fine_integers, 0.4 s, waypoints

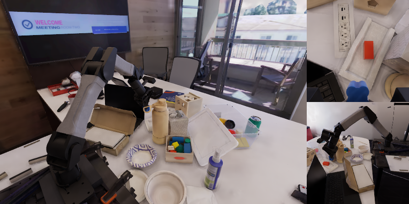R 493 209 160, 51 -8 -86, -6 -100 6, 32. Camera -31 -405 592, 63 64 -44, 70 -71 -2
49258,20911,15978,29614,-633,8098,3236

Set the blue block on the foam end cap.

53675,19889,9925,30291,90,8039,2231
